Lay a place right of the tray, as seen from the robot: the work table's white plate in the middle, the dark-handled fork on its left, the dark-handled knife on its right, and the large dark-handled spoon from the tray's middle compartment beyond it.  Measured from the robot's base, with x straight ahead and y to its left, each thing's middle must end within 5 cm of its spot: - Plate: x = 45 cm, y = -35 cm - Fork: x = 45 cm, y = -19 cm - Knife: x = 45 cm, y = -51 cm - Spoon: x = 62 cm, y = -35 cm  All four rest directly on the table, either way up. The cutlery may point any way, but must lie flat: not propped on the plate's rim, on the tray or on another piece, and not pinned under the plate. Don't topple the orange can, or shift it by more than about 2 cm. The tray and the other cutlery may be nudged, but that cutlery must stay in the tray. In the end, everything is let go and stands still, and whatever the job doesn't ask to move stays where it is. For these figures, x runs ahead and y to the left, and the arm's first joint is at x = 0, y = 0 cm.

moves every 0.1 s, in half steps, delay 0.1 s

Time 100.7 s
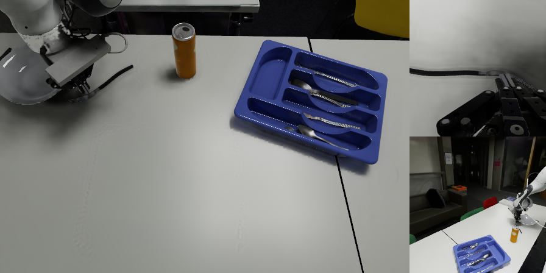C564 R422644354500600500436500423000e462497427

R501496501
R503496503
R503496503
R503496503
R503496503
R503496503
R503496503
R503496503
R503496503
R503496503
R503496503
R502496504
R502498504
R502498504
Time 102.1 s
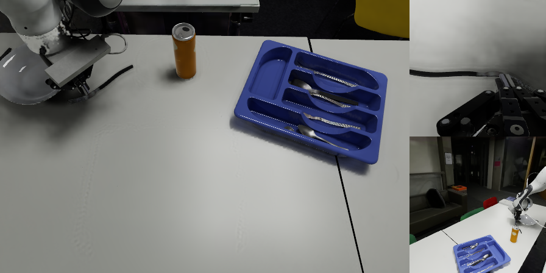C564 R422643354500600500436500423000e462497427

R502500504
hold
hold
hold
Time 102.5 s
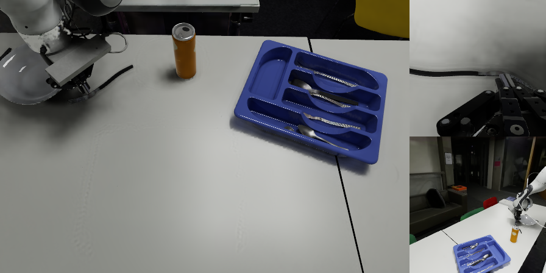C564 R422643354500600500436500423000e462497427

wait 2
R500504500
R499508499
R499512499
R499514499
R499518499
R497520497
R498520493
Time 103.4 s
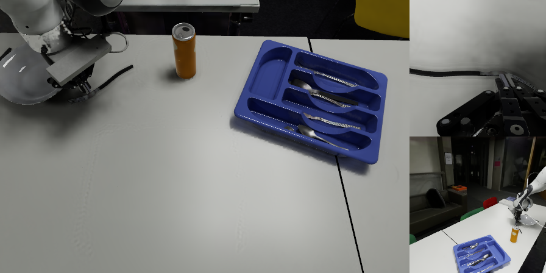C564 R423644355501600500436501423000e462497427

R501520490
R502520486
R504522484
R504522481
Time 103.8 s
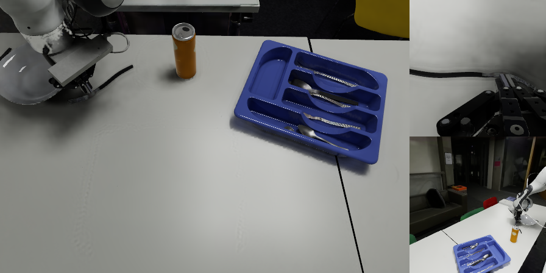C564 R424644355501600500436501423000e462497427

R504524479
R501526479
R498526479
R497528480
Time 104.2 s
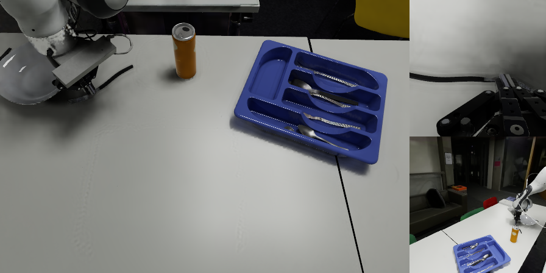C564 R425645354501600500437501423000e463497426

R494528480
R492526482
R492522482
R492522485
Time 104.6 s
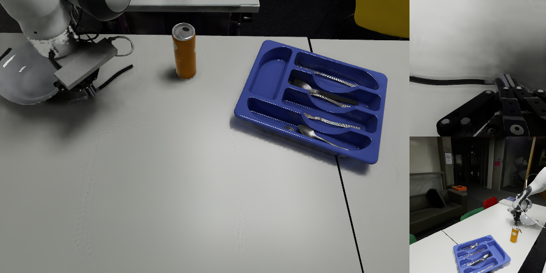C564 R425646354501600500437501423000e463498426

R492522485
R492522485
R494522486
R495522490
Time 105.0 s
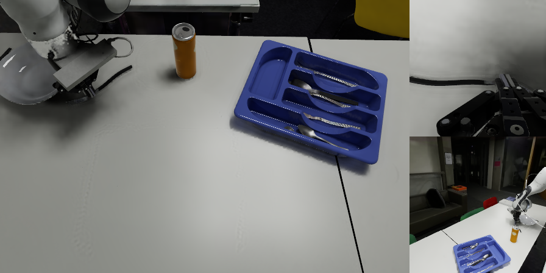C564 R425646353501600499437500423000e463498425

R497522497
R499522501
R499522504
R499522504
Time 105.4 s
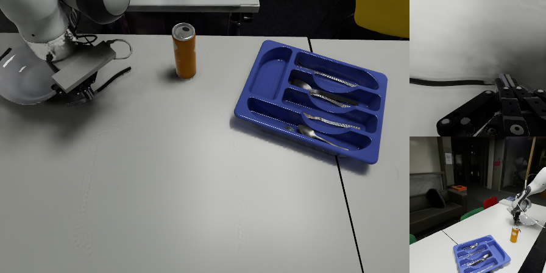C564 R425646352500600499437499423000e462499425

R502522504
R506522505
R510522504
R513522504
R516522504
R519522504
R517524505
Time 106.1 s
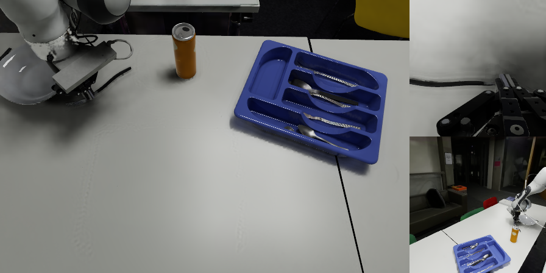C564 R425646351500600498437499422000e463499425

R516524507
R509522508
R503510503
R501496499
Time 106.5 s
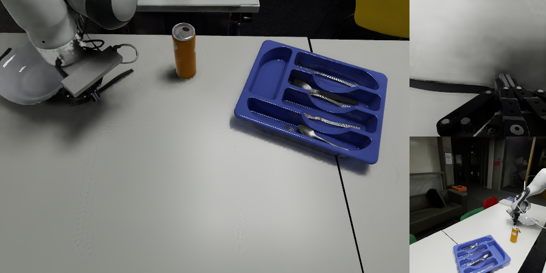C564 R427650352500600500437500422000e463501423

R501492496
R501492499
R501492499
R501494501
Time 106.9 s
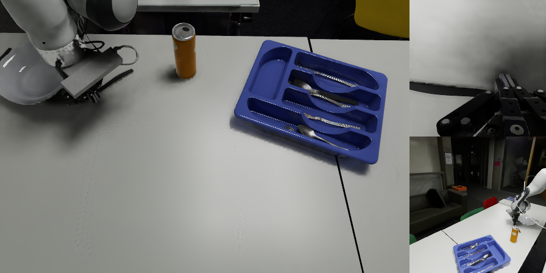C564 R427650351500600500436500423000e463501423

R500494503
R500494503
R500494503
R500494503
R500494503
R499496504
R500496506
R500498506
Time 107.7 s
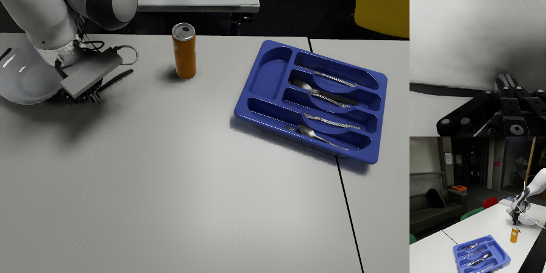C564 R427649351500600499436500423000e463501423

R502500507
R502500507
R502500507
R502500504
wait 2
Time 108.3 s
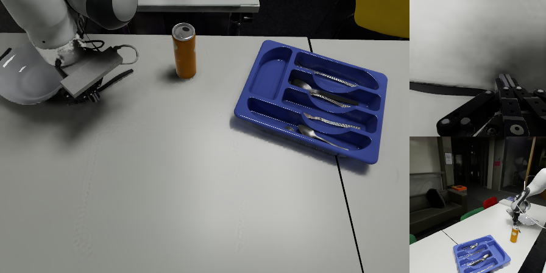C564 R427649351500600500436500423000e463500423

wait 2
R499480501
R499460501
R501416501
R504380501
R537372499501498501500
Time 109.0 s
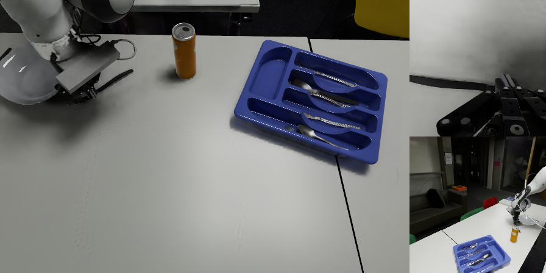C564 R427643351500600500436500423000e465497426

R568378498501496501500
R617416495503494503500
R650450492504492504500
R667476489506490505500
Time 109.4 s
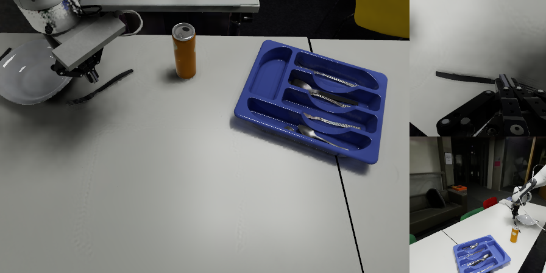C564 R438625350500600501438501422000e470489436

R671488484506490505500
R668488482506490505500
R665486479506490505500
R665484479506490505500
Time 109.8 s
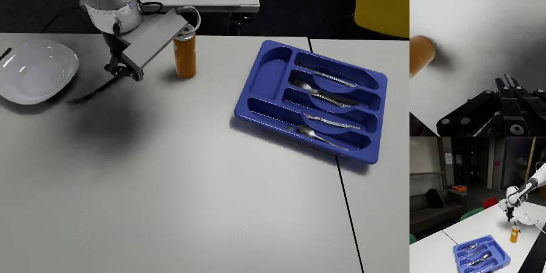C564 R465623349498600505443503418000e478487439

R665484476504490507500
R666486480504490507500
R668492482506490505500
R669498483506490505500
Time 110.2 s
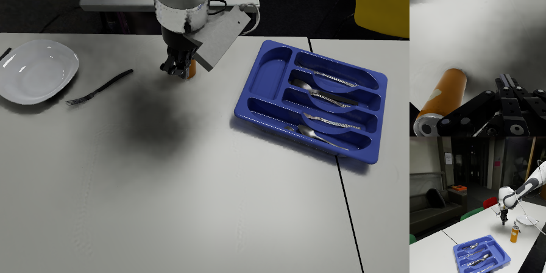C564 R492619349495600508447504415000e485487441

R669504483506488505500
R671510484506488505500
R674514487507488507500
R675516488507490507500
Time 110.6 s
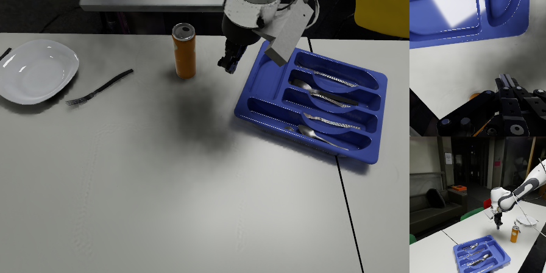C564 R518617351493599511453506412000e493489440

R678518491506490508500
R679520493504490507500
R681522494506490505500
R682524495506490505500
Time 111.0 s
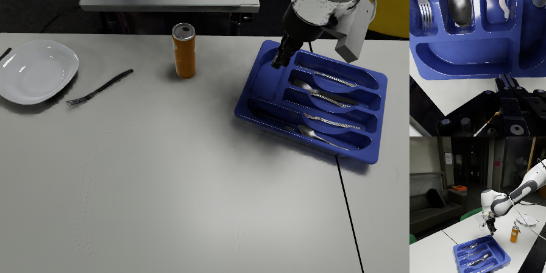C564 R544616354489598514457508410000e502494438

R682526495506490505500
R675528497507490504500
R670530497506490503500
R648530494506492503500
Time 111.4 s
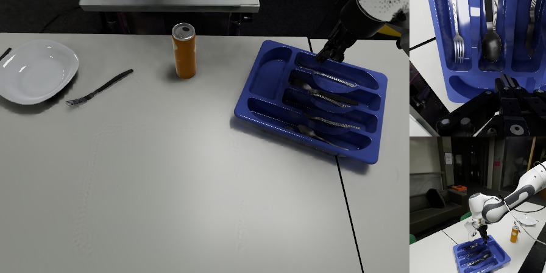C564 R569616358485597517462510408000e513502436

R631530491504494501500
R603530487504496501500
R580528485
R555528483
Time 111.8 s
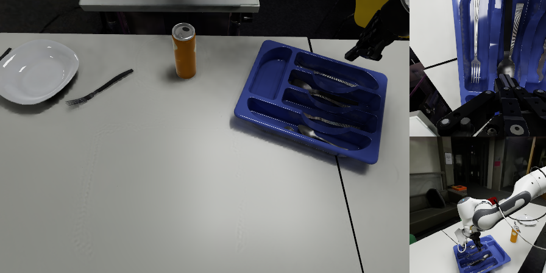C564 R585616361482597518466511407000e521511433

R538526483
R528524485
R522522488
R519520488
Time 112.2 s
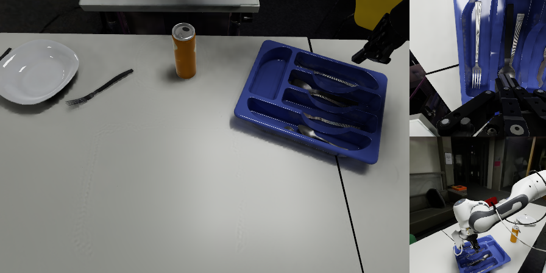C564 R588618360481597518466511407000e524516432

R517512491
R511504494
R507496498
R504494501
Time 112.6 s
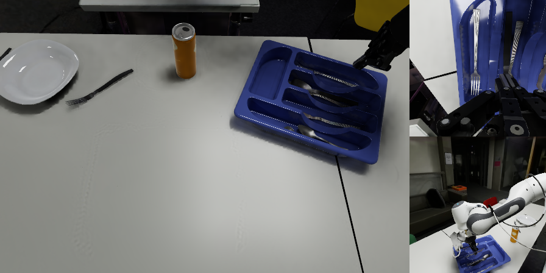C564 R590621358482597518466511407000e525520430

R502494504
R499496504
R497498506
R497500506
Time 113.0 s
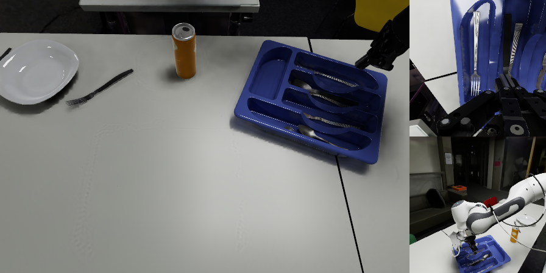C564 R591620358483597518466512407000e525520430

R496500504
R496500504
R496500504
R494500503
R496498502
R496498502
R497496500
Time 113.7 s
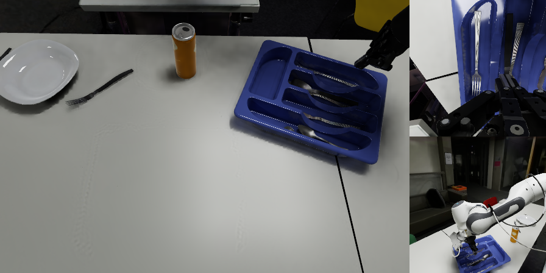C564 R591620358483597519466512407000e525520430

R497496500
R499496499
hold
hold
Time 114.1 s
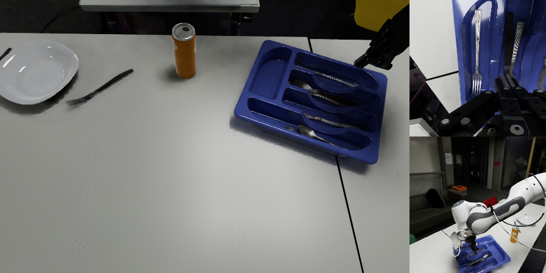C564 R591620359483597519465512407000e524519430

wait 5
R497520494
R490540490
R481574482
R475602477
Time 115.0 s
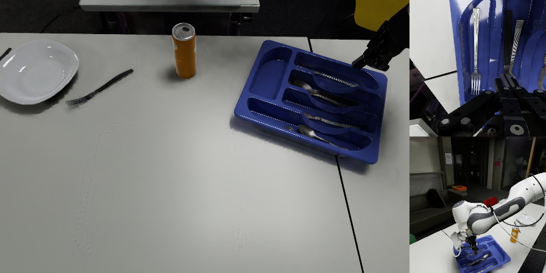C564 R589622358483597519465512407000e524520430

R478610474
R485606475
R495592479
R504578481e521556489
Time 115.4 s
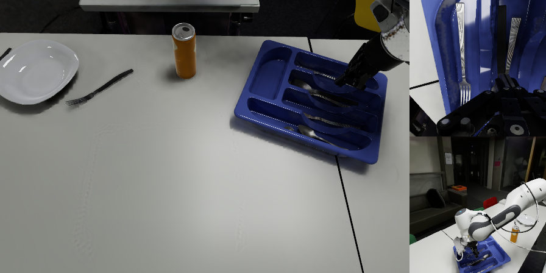C564 R585636356482597519464512407000e525524428

R512564484e522554494
R516554482
R519540485499494499500
R519532485499494499500
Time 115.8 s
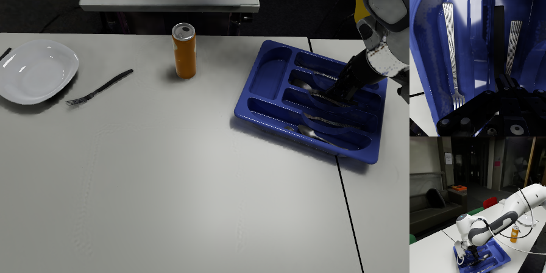C564 R584644355483596520464513408000e526529427

R516524485
R514520485
R514518485
R514518488
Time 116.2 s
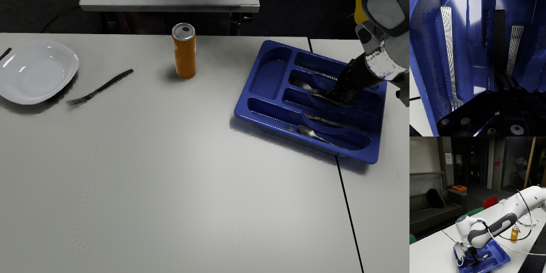C564 R584646355483596520465513407000e527531426

R514518488e516526504
R514518488e517526505
R514516488499496499518
R514516491497496500518
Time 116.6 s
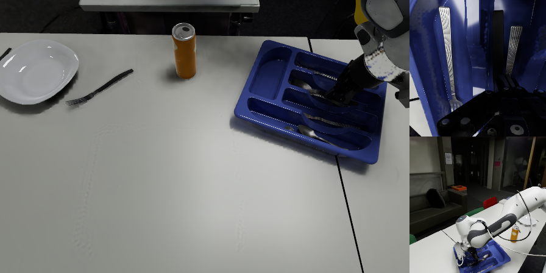C564 R584646355483597520464513408001e528531427

R514516491497496500515
R511514491499496499505
R507514493
R503514497
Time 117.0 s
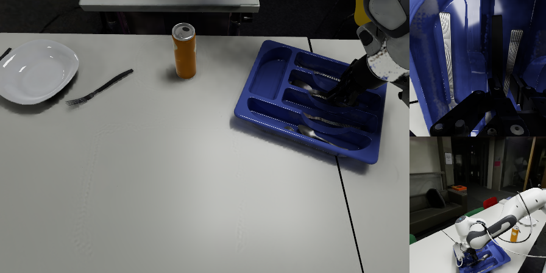C564 R586647354483597519466512407018e529532427

R500512500
R497512503
R496512504
R496512504
